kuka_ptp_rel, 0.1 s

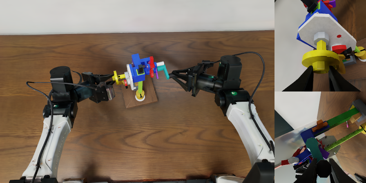R joints 1 86 60 -9 -54 81, 388 -106 249, 46 82 -35, -47 -11 -87, 16. L joints 0 81 53 -5 52 76, 379 125 246, 53 -78 -33, -68 -16 -71, 20. Camera 50 42 932, 38 -1 -93, -3 -100 0

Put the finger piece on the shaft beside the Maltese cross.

R: GRIP(0.0)
L: PTP_REL {A1 -0.16, A2 0.04, A3 0.02, A4 0.13, A5 -0.15, A6 -0.15}
L: GRIP(0.0)
